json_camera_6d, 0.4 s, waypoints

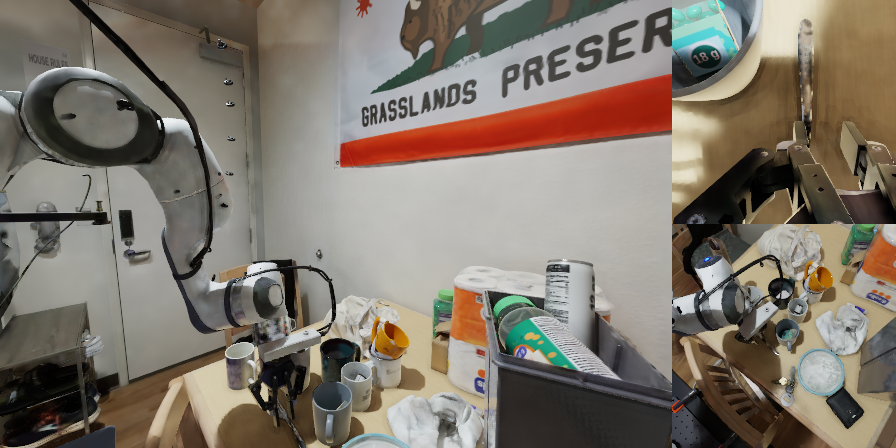R -118 434 608, 20 96 -19, -82 6 -57, 31. Camera 534, 0 -99 -12
{"arm": {"position": [-0.118, 0.434, 0.608], "rotation": [0.542, -0.265, -0.797, -0.817, 0.056, -0.574], "gripper": 0.031}}

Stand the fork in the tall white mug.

{"arm": {"position": [-0.113, 0.446, 0.619], "rotation": [0.542, -0.249, -0.803, -0.816, 0.071, -0.573], "gripper": 0.031}}
